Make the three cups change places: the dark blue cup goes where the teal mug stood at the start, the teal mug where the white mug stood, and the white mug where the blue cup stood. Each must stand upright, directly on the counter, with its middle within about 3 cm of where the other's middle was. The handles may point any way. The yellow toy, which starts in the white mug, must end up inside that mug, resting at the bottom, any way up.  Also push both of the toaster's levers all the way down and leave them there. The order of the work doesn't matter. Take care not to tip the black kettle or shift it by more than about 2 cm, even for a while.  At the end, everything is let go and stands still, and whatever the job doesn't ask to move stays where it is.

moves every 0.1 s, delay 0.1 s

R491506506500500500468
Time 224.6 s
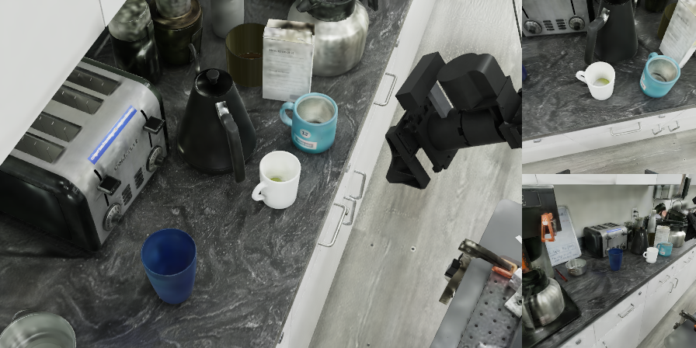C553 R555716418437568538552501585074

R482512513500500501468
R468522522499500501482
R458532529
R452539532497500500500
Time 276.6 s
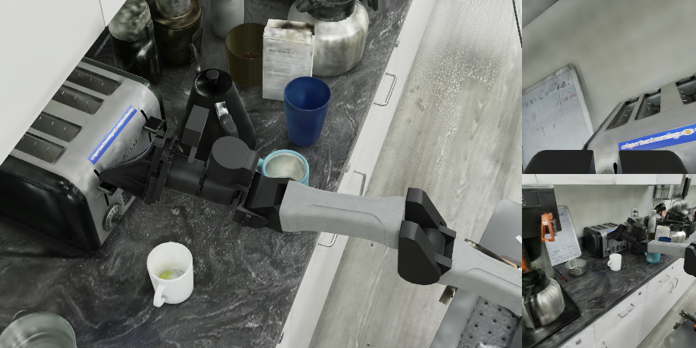C553 R440726417404477518507544589000

R500556498496499479500
R501566498495499476500
R502576498494499474500
R504585497494499472500
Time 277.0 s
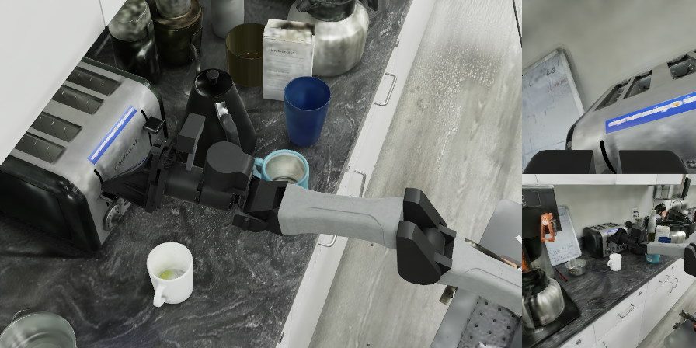C553 R440733417403485519510546588000

R505594497493499471500
R507606497493499469500
R508618496492499466500
R509632496491499463500
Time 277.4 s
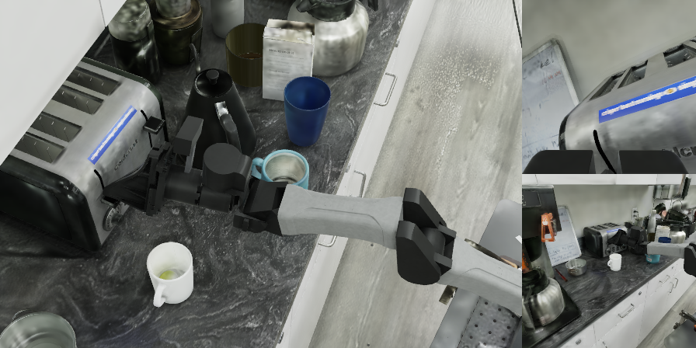C553 R440735417402488519511546588000

R511636495491499461500
R513640495491499460500
R515644495490499459500
R516646495490499459500
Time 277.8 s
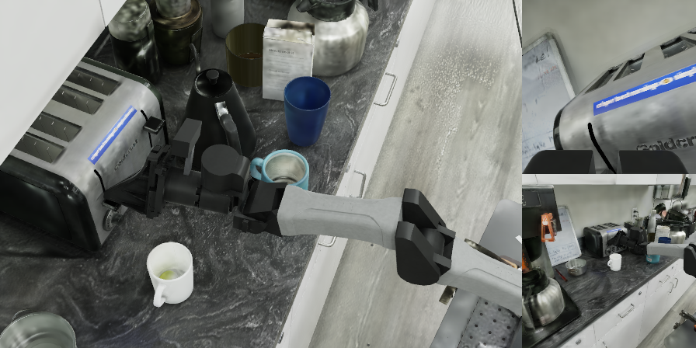C553 R440738417402492519513547588000

R518648494490499459500
R520647494490499459500
R521643493490499460500
R523649493490499458500
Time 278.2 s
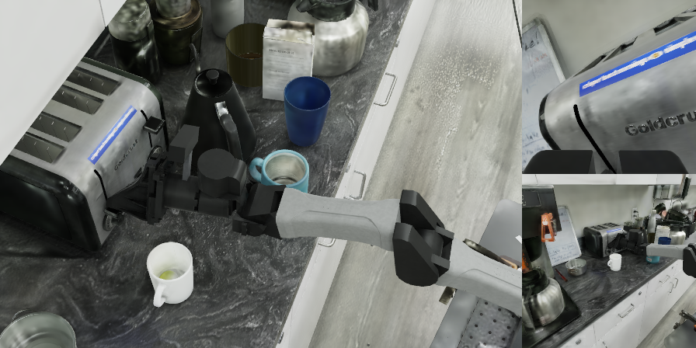C553 R440743417402497519515547587000

R523648493490499458500
R523648493490499458500
R523648493490499458500
R523648493490499458500
R521632493491499463500
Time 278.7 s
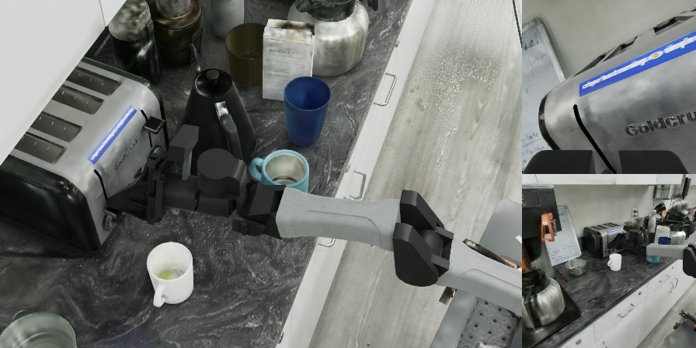C553 R440743417402497519515547587000

R519617493492499467500
R517594494494499473500
R514571495496499477500
R510549497497499482500
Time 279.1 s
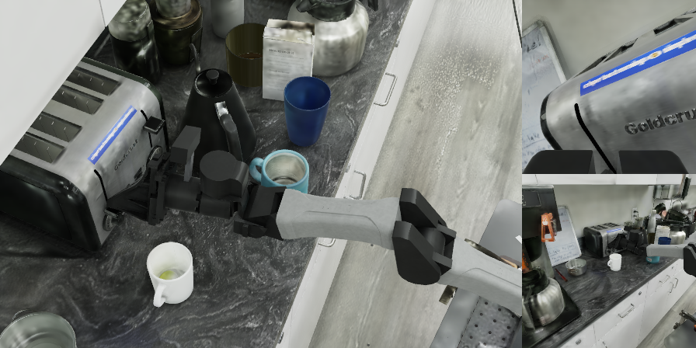C553 R440743417402495519514547587000

R506528498499499488500
R504504499501499494500
R501482499502499500500
R503460501507502505500
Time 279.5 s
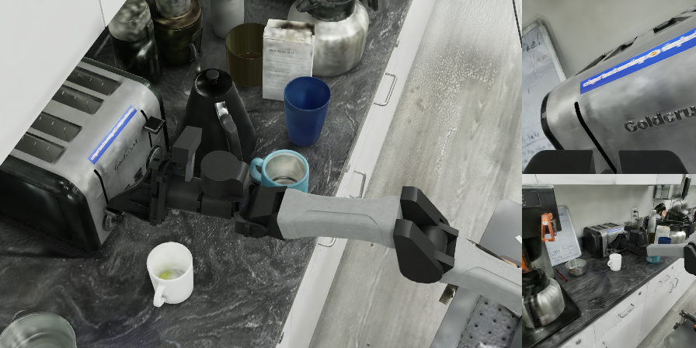C553 R440743417402495519514547587000

R505445503511504510500
R510442509514507512500
R514426514516508517500
R517427517519511514500
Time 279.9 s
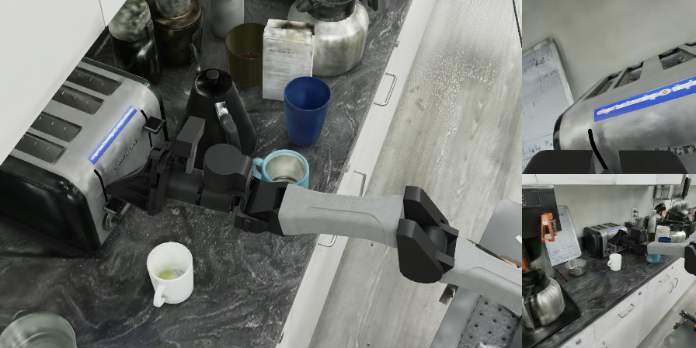C553 R440735419403487522514542590000

R519432518521513509500
R520442521522516503500
R521452524522518499500
R521463528522519495500
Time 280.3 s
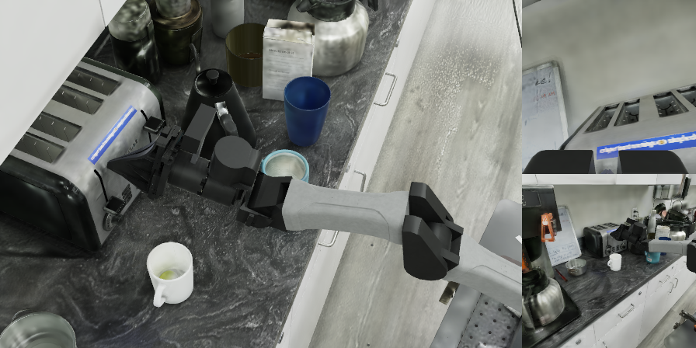C553 R443724424407477529522527594000

R522472530522519493500
R522476533521520492500
R523477535521520491500
R525475537521520491500
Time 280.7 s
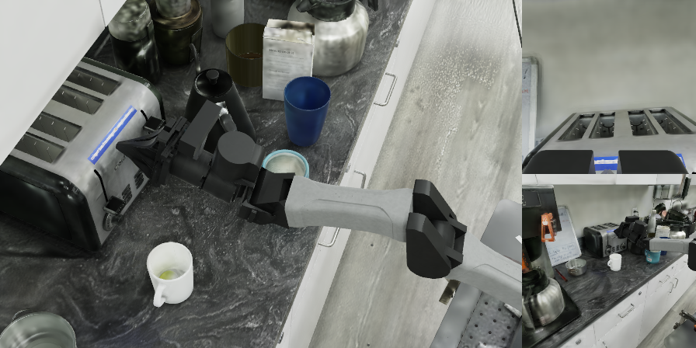C553 R446722431411476539539506592000

R525475538522520491500
R524475535522520491500
R522475532522520492500
R520485528516517490500
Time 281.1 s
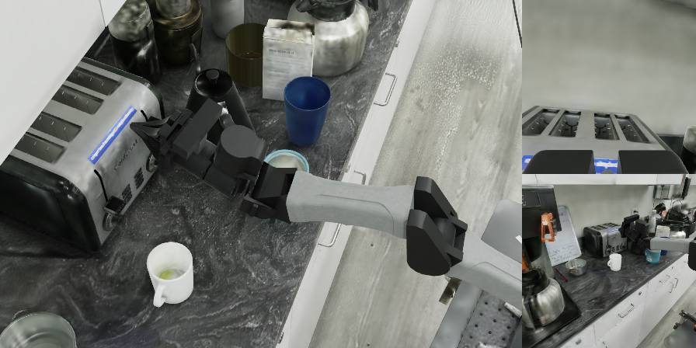C553 R450720441417475550554485583000

R516502525510514486500
R510521520502509484500
R507527516498506483500
R505523511497503487500
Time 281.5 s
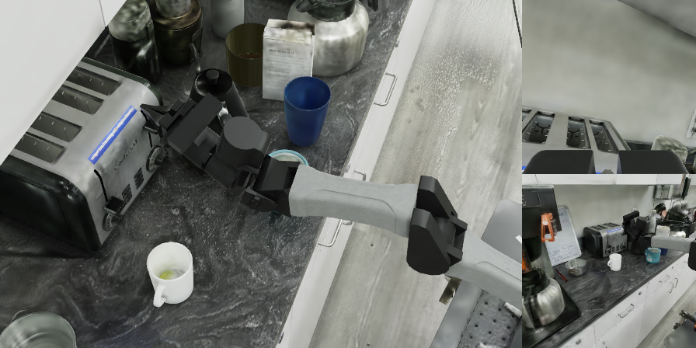C553 R454717446421476557562473574000

R503518507498502490500
R502513505499501493500
R502509505500501495500
R502506504500501496500
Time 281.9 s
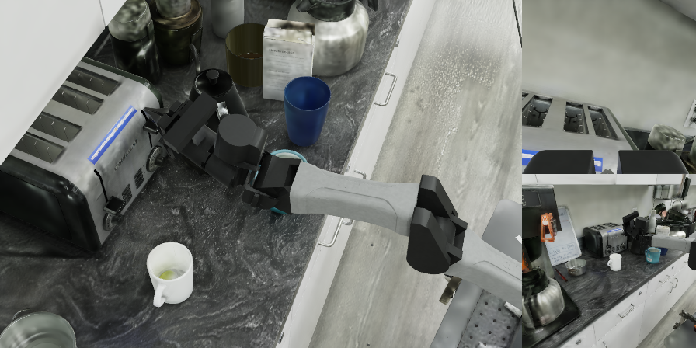C553 R455721447421482558561471574000

R502506504500501496500
R502505504500501496500
R502502504
R501501503
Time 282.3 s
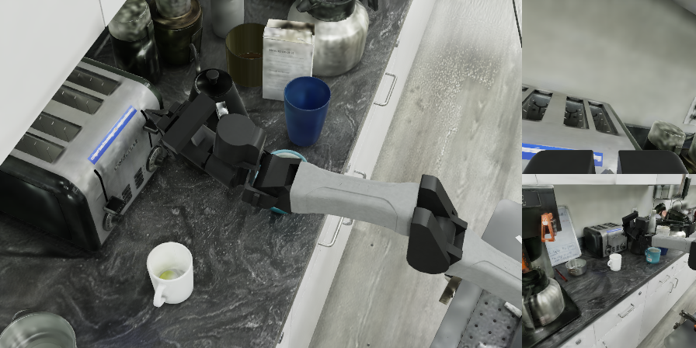C553 R455722448421485559560469574000

hold
hold
R499502499
R500501498
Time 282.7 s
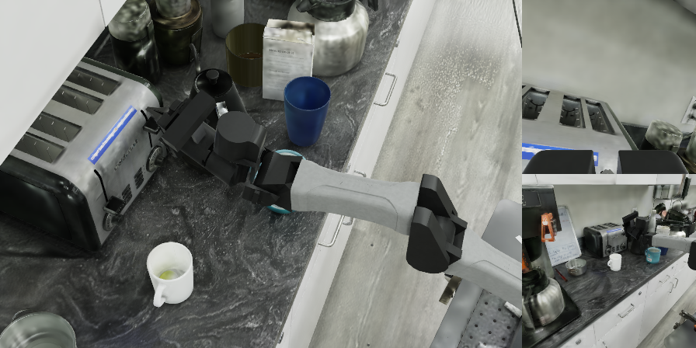C553 R455722449421485559560468573000

hold
hold
hold
R500497498
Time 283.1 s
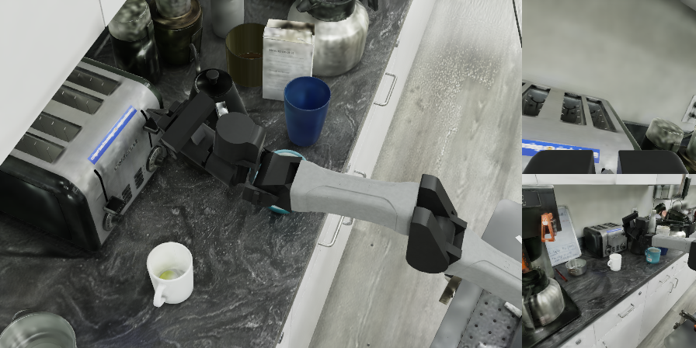C553 R455723449421486559560468573000

R500494498
R500492498
R501492499
R501506499499500499500
R501520499496500495500
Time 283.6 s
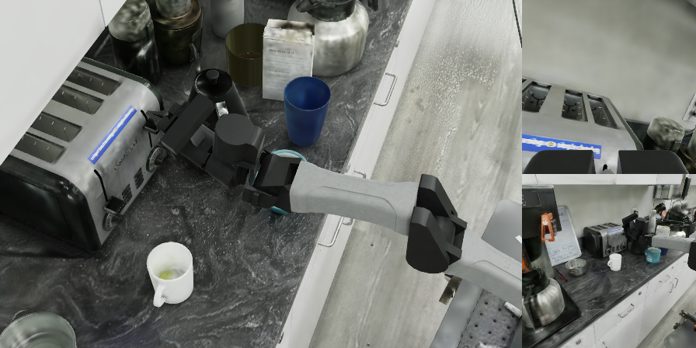C553 R455725449421487559560468573000

R501534499494500491500
R502537499492500489500
R502549499490500485500
R501564499488500481500
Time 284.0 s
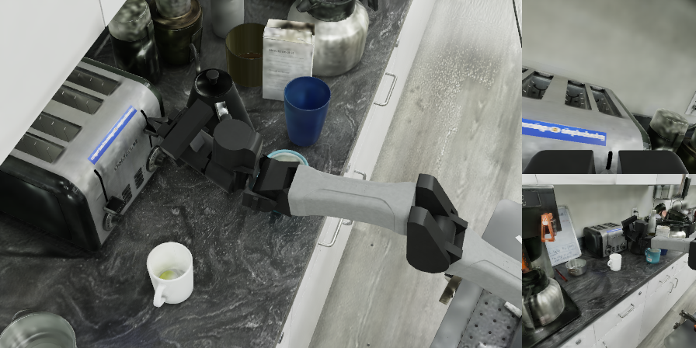C553 R455729449420490560559468574000

R503577498487500478500
R504586498487500476500
R505597498487500475500
R507606498487500473500
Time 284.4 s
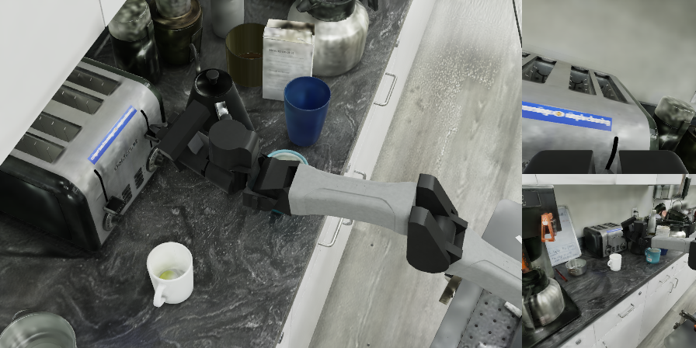C553 R456734448420498560557468575000

R508614498487500472500
R510623497486500470500
R511628497486500468500
R513633496485500467500
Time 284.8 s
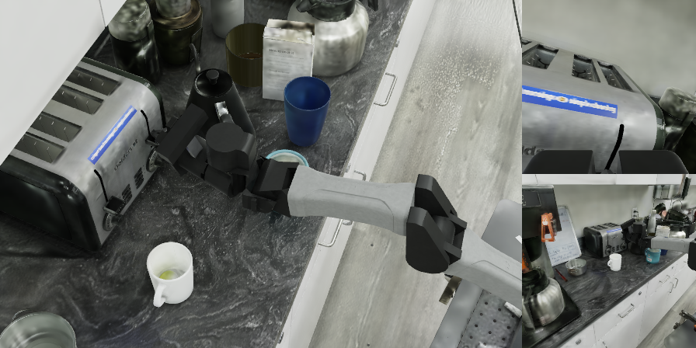C553 R456737448420501560557468576000

R515637496485500465500
R518641495485500463500
R520644495484500462500
R522646494484500462500
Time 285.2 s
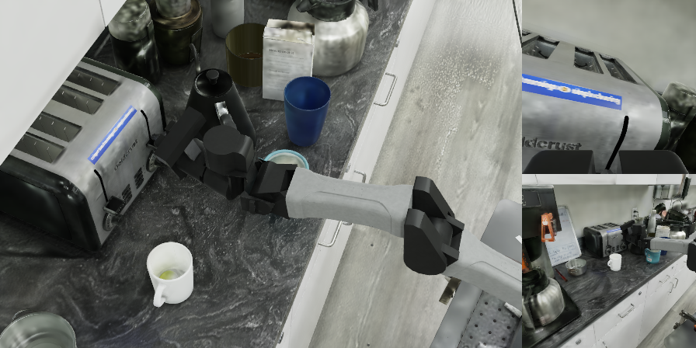C553 R456740448421504561556467576000

R523646493484500461500
R525643493484500461500
R525638493485500463500
R525638492485499463500
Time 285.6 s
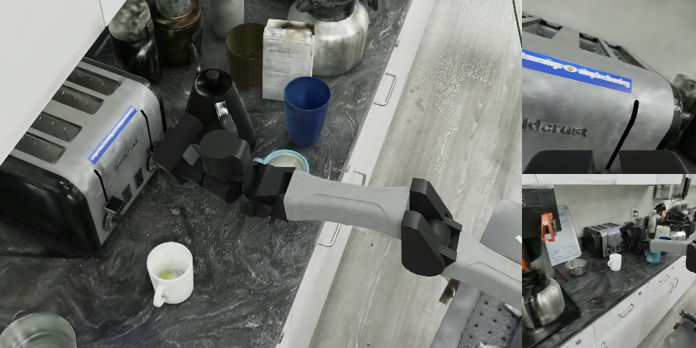C553 R456745448421508561555466576000

R525638492485499463500
R525638493485499463500
R523622493486499467500
R520606494488499471500
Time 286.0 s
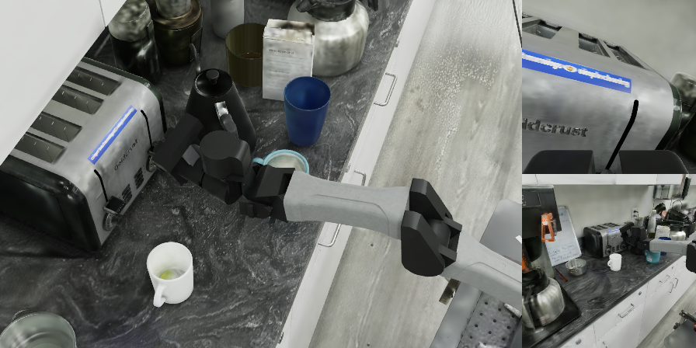C553 R456745448421507561556466576000

R517583495490499477500
R514561496492499481500
R509538497494499486500
R505518498496500492500
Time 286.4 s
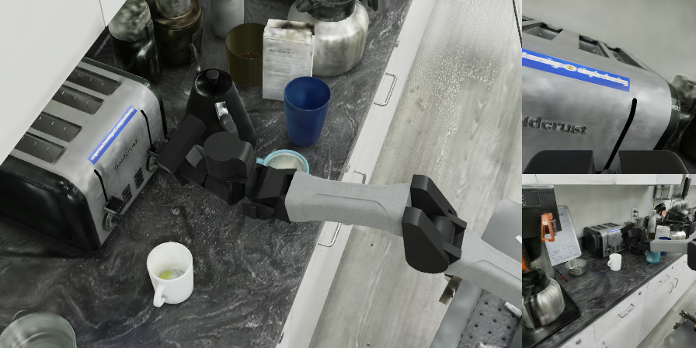C553 R456744448420505560555467576000

R502496498498500497500
R499474497500499503500
R502461483500499503500
R505452470500499503500
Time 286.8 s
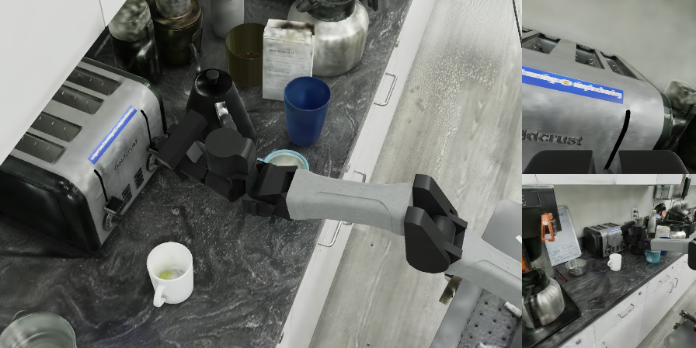C553 R456741448420503560556467576000

R511451462494496500500
R515448455489491498500
R519454455484488496500
R523467458480487493500
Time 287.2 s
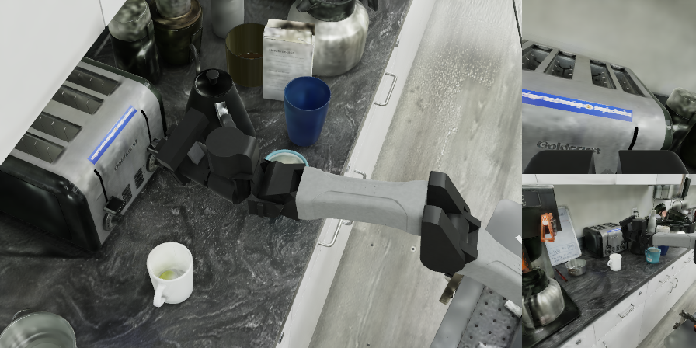C553 R458730437418507557552470580000

R524487462478486489540
R523504461476485486540
R522514460476484484540
R522511459476484485540
